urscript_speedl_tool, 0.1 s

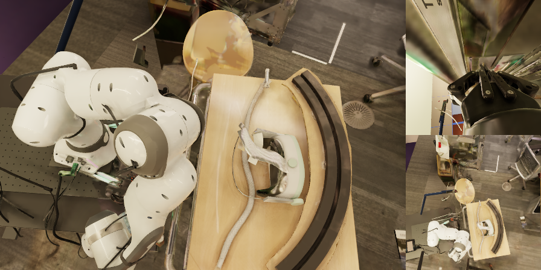R -45 910 222, 87 7 48, -8 100 1, 6. Camera 806, 0 90 43, 100 0 0

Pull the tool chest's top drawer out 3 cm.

speedl(in_tool([-0.020, 0.003, -0.026, -0.15, -0.17, 0.12]), a=5)
rq_move(255)
